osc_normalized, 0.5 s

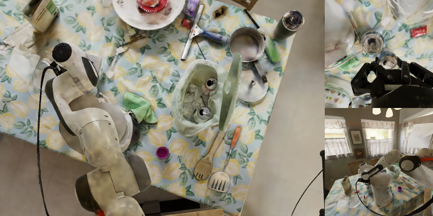R 759 175 100, 6 -11 -99, 89 46 1, 66. Camera 367 -67 1544, 14 -2 -99, -10 -99 1

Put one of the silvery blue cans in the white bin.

[-0.018, -0.140, 0.320, 0.006, 0.018, -0.110, -0.48]
